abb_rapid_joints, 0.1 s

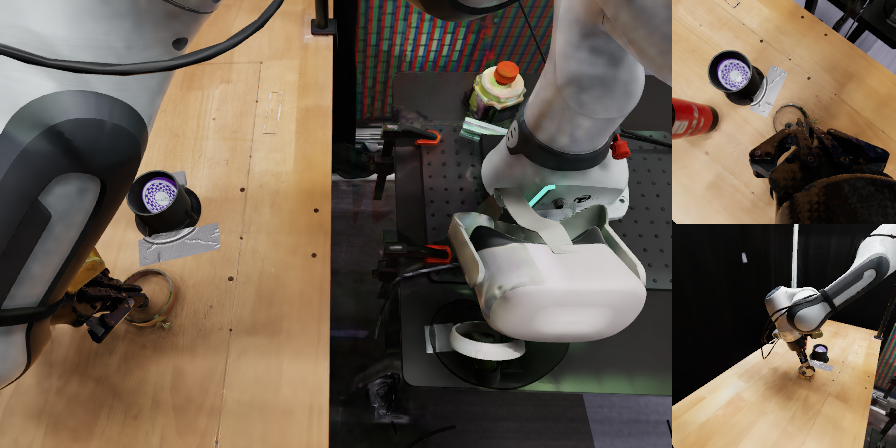R joints 27 46 0 -82 -6 105 -14, 560 247 68, -31 -28 -91, -67 74 0, 9. Camera 274 405 621, 3 -46 -89, -100 -7 0
MoveAbsJ [26.6,45.9,-0.5,-82.0,-6.2,105.2,-14.2], vmax, fine, tool0;
g_MoveTo 9.3;

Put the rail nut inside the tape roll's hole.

MoveAbsJ [25.2,47.0,-1.9,-81.0,-1.2,105.0,-6.2], vmax, fine, tool0;
g_MoveTo 0.4;
